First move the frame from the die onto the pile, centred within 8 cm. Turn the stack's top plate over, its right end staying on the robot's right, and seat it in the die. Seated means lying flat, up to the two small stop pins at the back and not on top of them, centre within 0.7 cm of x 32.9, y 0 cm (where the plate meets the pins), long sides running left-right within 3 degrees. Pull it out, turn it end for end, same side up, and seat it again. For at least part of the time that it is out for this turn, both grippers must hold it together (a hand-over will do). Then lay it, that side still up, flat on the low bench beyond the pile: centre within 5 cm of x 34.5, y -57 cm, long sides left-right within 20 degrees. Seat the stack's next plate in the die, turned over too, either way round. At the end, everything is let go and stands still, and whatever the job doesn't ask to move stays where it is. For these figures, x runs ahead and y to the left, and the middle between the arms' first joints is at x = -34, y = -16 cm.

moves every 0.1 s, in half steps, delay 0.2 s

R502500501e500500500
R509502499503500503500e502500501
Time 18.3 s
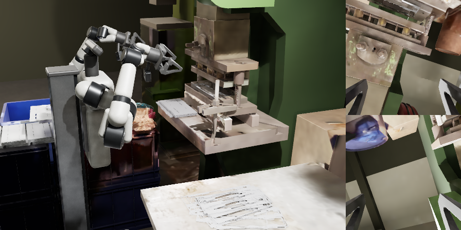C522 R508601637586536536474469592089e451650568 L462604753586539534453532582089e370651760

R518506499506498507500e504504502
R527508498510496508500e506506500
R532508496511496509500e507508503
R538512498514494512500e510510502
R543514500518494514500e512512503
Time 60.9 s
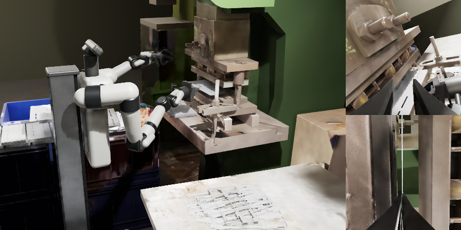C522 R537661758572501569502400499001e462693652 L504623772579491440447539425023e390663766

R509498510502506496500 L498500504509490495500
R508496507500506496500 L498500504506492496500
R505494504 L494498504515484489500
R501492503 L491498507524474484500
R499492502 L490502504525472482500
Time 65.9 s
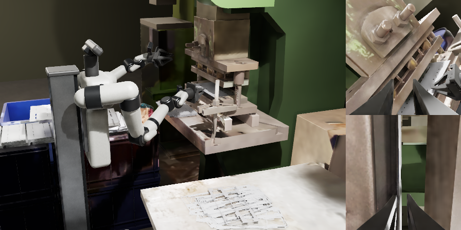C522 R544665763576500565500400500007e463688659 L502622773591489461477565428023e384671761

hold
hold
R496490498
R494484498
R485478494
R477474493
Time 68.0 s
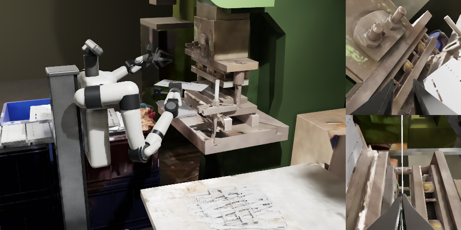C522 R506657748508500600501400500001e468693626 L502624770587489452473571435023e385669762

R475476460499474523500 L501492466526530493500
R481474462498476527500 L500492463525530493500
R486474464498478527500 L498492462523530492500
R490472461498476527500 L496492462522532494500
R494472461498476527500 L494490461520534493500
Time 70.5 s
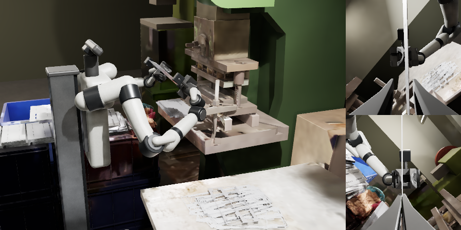C522 R504636707440481578562427529001e481675604 L493637739523483404439574472023e399660768

L494500498e496486505
L497498501
L498492504
L499492502
L499490502
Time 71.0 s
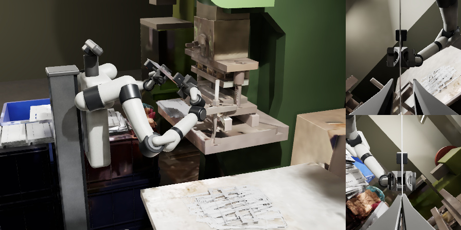C522 R504636707440481578562427529001e481675604 L492640738522481404437572471023e398660768

L499494502
L499496502
hold
hold
hold
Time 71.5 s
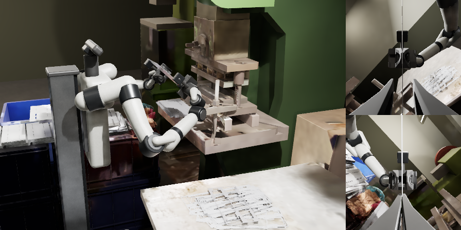C522 R504636707440481578562427529001e481675604 L492639738522481404438573471023e399660768

hold
L503500488500498500500
L506498479
L507498477
L508502481499498502494
L508502481497500501494
L505502483
L507500483
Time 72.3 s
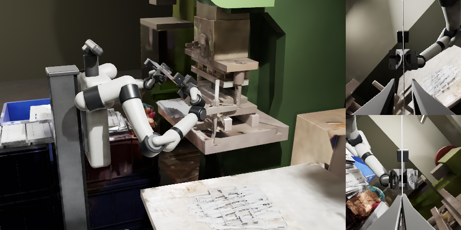C522 R504636707440481578562427529001e481675604 L493638734522481404439574471017e398660768

L508498481
L506500481
L505500487
L505502493498498504483
L503504497498498504483
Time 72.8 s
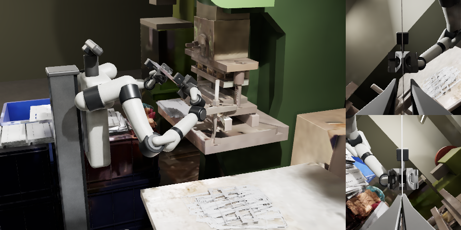C522 R504636707440481578562427529001e481675604 L493637731522481404439574471017e399660768

L502506496
L503504497
L503504497
L503504497
L501504498
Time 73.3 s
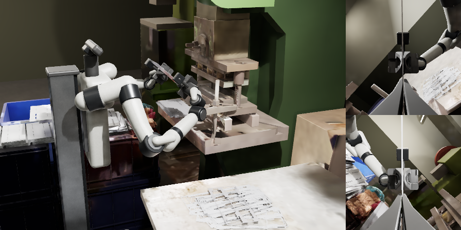C522 R504636707441481578562427529001e481675604 L494637731523481404439573471001e399660768

hold
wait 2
R498502499500500500524
R498502499500500500524
R498500499500500500517
R497500501 L501498503
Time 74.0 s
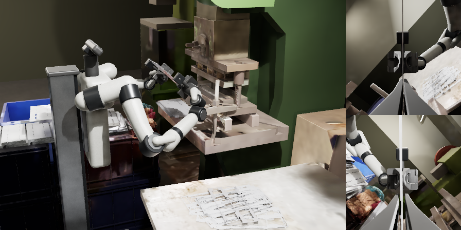C522 R504636707441481578562427529014e481675604 L494637731523481404438573471001e399660768

hold
L501498503
hold
R508502490
R514504482
R526508463
R538516449
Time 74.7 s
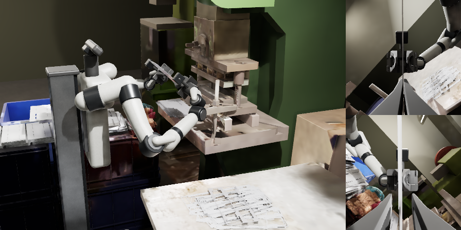C522 R504636706440481578561426529023e481675603 L494637730523482404438573471001e399660768

R540518439502506494500
R535516436506510491500
R533514434506510490500
R521514459502506494500
R523510460505512489500 L510512497514494503500
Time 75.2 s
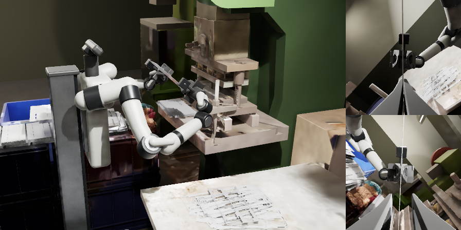C522 R512638692442481579558422524023e479674598 L494637730523481404438573471001e399659768

R525506445511518479500e487496473 L520526493527488509500
R520506456508514486500e492490477 L514524493523492507500
R510508485501506498500 L513514495522490500500
R505502498 L521524496529482499500
R504500500 L524530499529478492500
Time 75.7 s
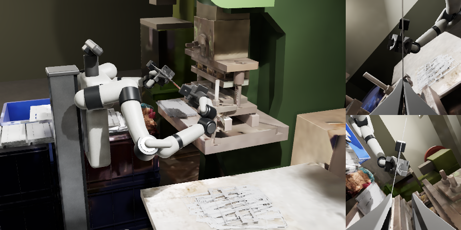C522 R516639682448484584550415515023e477674594 L497642730530494405436573475001e397657769

R504500500 L520528504522478483500
R504500500 L517528507518478477500
Re503488493 L512524503517480474500
Re506486491 L510516502516480472500
L510514502516480472500
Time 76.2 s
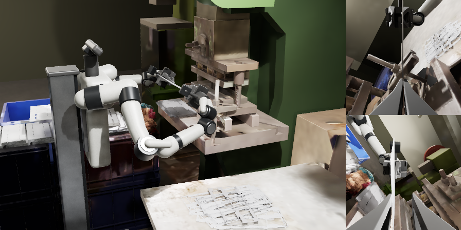C522 R517640682449483584551415513023e477673593 L504649732551508415453586480001e395659768

L510514502516480472500
L511514505516480472500e494566467
L513512505516480472500e498568462
L517512507515478474500
L520512508515478474500
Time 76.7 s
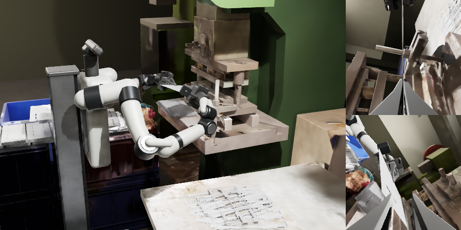C522 R517640682449483584551415514023e477672593 L506652733566506425477597488001e393670763

L523510512515476474500
L536510528513472479500
Re503488493 L547510539510468485500
Re503488493 L553510550505466493500
L552506552501468498500
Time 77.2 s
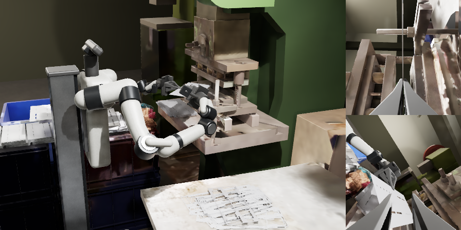C522 R517640682449483584551415514023e477672592 L513656737582501443498600499001e394683754

L538498539501476498500
L541498536501474498500e526520478
L550502537500468500500
L533500524500478500500
L529496518503478499500
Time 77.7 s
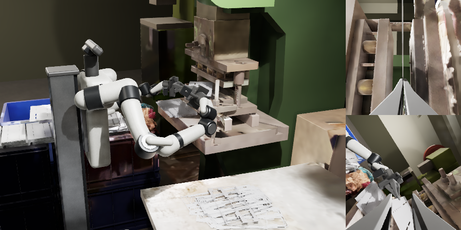C522 R517640682449483584551415514023e477671592 L526660751595500470499600498001e400689748

L535500521504472500500
L529498514503478499500
L521496511501480498500
L523494512501478498500
L521496506501480498500
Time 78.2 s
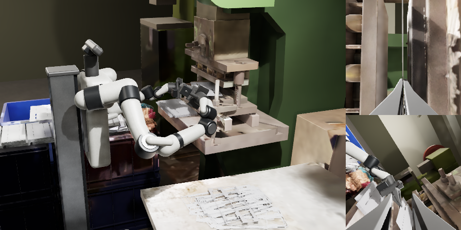C522 R517640682449483584551415514023e477671592 L533662756599501490499600499001e404693743

L515494506503484499500
L512492507503486499500
L513496505501484498500
L514498503501482498500
L512496503501482498500
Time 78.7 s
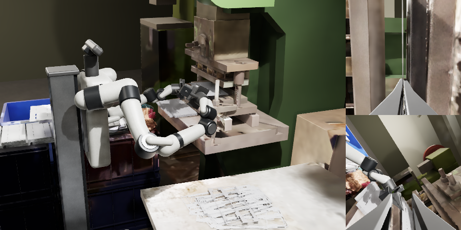C522 R517640682449483584551415514023e477670592 L536663758600501504499600499001e407695739

Re502490494 L507494503501486498500
Re502490494 L503494503501494498500
L500494500
L500494500
L500494500
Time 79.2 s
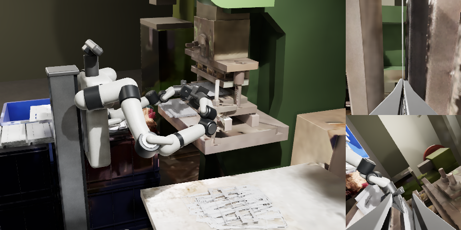C522 R517640682449483584551415514023e478669591 L538664758599500514500600498001e409697735

L500494500
L500494500
L500494500
L500496500
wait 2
L506500500
L512502498501502503500
L513504499
L513508499
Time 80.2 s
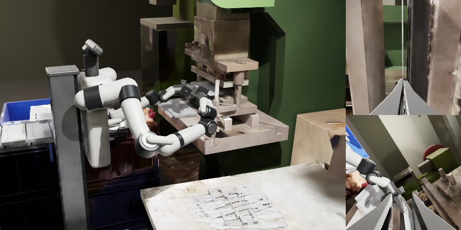C522 R517640682449483584551415514023e478669591 L539663759599500514500600499001e410697735

L515512500
L513508499
L511504500
L511504500
L511506500
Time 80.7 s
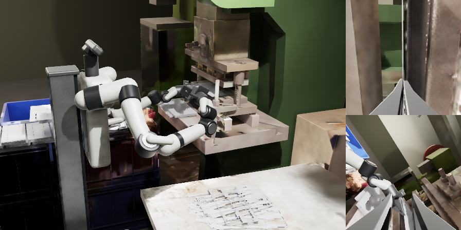C522 R517640682449483584551415514023e478669591 L542665760599501514499600499001e412696736

L512506498
L510506497
L509502499
L509504499
L507502499
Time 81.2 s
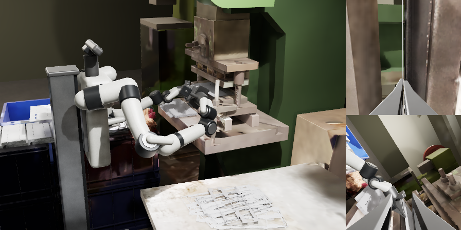C522 R517640682449483584551415514023e478669591 L544665760599501514499600499001e414695736

L507504499
L509502499
L500500500
hold
L498502499
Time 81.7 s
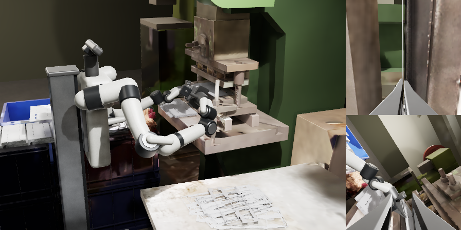C522 R517640682449483584551415514023e478669591 L544665761599500514500600499001e414695736

L498502499
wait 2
L499506502
L499506502
L499504502
L499504502
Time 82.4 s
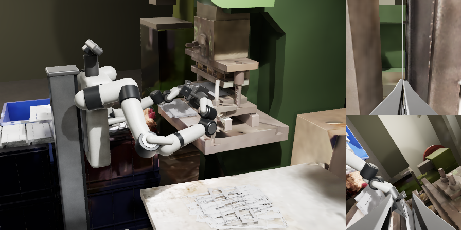C522 R517640682449483584551415514023e478669591 L544665760599500514500600499001e414695736

L498508499500498500530
L498508499500498500530
L498508499500500500520
L498506499
L500506500
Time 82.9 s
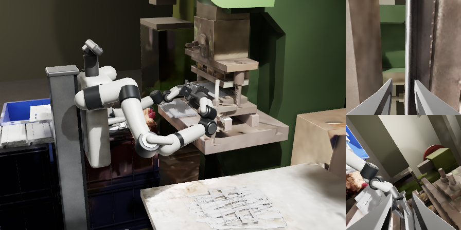C522 R517640682449483584551415514023e478669591 L544664760599500514500600499028e414695737

L500508500
L500508500
L498506499
L500504500
hold
hold
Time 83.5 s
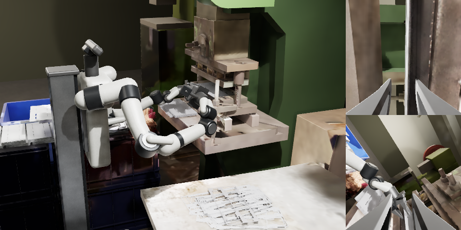C522 R517640682449483584551415514023e478669591 L544665760599500514501600499029e414695736

hold
R501506530496508498500 L496502498
R502514559494516498500 L492502499
R496518574491518496500 L487506499
R494508547494510498500 L489502500
R496510546495512496500 L487500501
R505516562493520495500 L482498501502502501500
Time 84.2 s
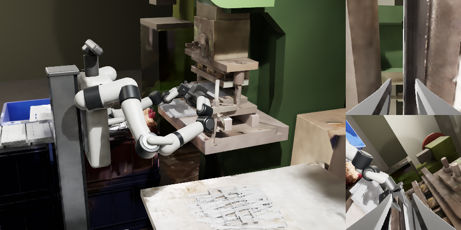C522 R518642693458488590551415512023e478672594 L543666760599500513500600499029e412696736

R498516575494522493500 L478500500502504501500
R497508544497514497500 L486504498
R500510543495516496500 L476504496496512500500
R508518559492524493500 L460500499493522501500
R501516561495522491500 L457500504495518502500
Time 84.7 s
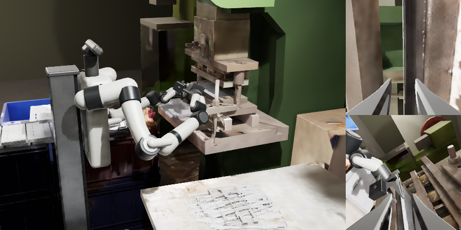C522 R519645705472493596550414508023e477676598 L539666759599500511500600500029e409696737

R503512555497522490500 L453502513489518506500
R508512555496524490500 L446502526484518508500
R506510550497522490500 L446500536486512507500
R506506543497522490500 L447508519490514509500
R509510542496524490500 L437514517494516510500
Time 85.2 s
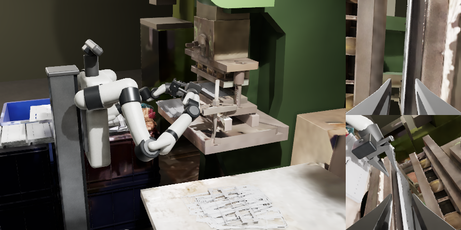C522 R521650720493500600544410503023e477680603 L527664765600501496499600491029e399694741

R506510543496522488500 L433512522497514512500
R509508541496524490500 L434516519500514511500
R511506537497526490500 L432518518501514509500
R509502536498524488500 L432520518501514509500
R511506532497524490500 L434518519504514510500
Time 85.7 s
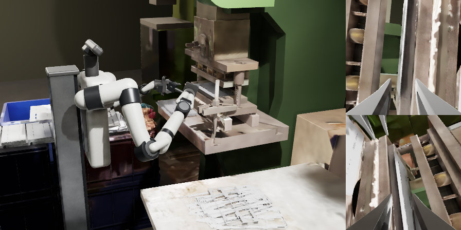C522 R524655731515505599536407499023e476684610 L510664770598506483492599488029e389692744

R513506531499526491500 L432518518508512512500
R514504529499526491500 L434518519509512510500
R514506529499524493500e504500532 L433522516511514509500
R517506528497526490500e505498535 L432524520513514510500
R515504526497526490500 L434520519513512510500
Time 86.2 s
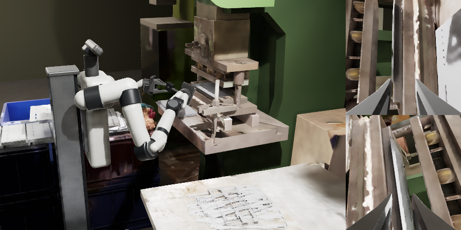C522 R526658739536505593529404495024e475686618 L493667775595513473485599496029e379687746

R517506528496530488500 L462514508508508507500
R519508532495536487500 L489508500
R518508535495536487500 L500504496
R519500534495536485500 L500502496
R520498530493538484500 L500500496
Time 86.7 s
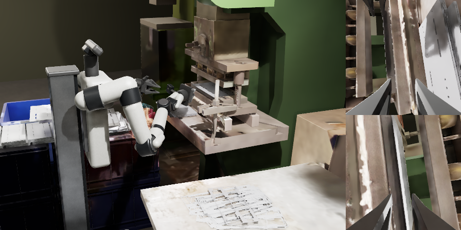C522 R530663747560506580518402494024e475686629 L483671779593520468481598504029e375684747

R516496530495536487500 L500500496
R509492521499520493500
R508492518498518495500
R514494514496524494500
R507500520498522495500
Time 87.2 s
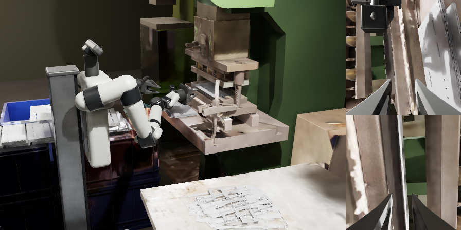C522 R534665753580503560507400496024e474684646 L483671778592520467480598504029e375684747

R504490512499514497500
R505492509499512497500
R507494509500514496500
R508498512499516497500
R506490511500518496500
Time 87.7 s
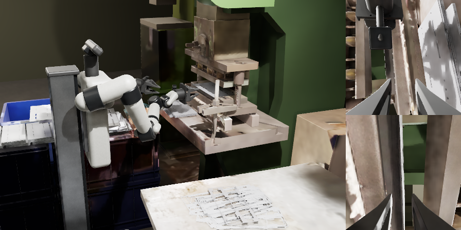C522 R537667757589502546502400499024e472681657 L483671778592520467480598504029e375684747

R504490510500516496500
R501490507502508496500
R502488501
R502492496
R501494498
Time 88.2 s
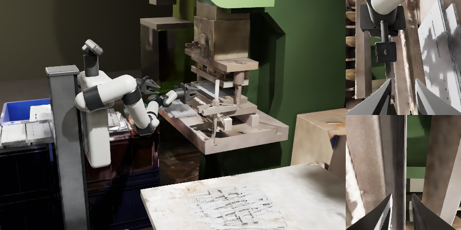C522 R538666759593500538500400500024e470678664 L483671778592520467480598504029e375684747

R502494496
R503494497
R501494498
R501496498
hold
hold
